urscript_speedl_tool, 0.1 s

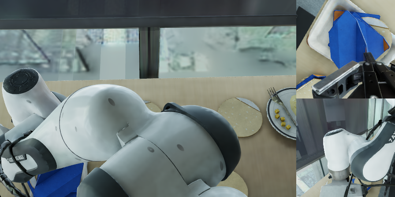R -248 1092 506, -3 100 -2, -62 0 78, 2. Camera 1211, 0 85 53, 100 0 0

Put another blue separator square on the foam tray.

speedl(in_tool([0.001, 0.031, 0.023, 0.00, 0.00, 0.00]), a=5)
rq_move(255)
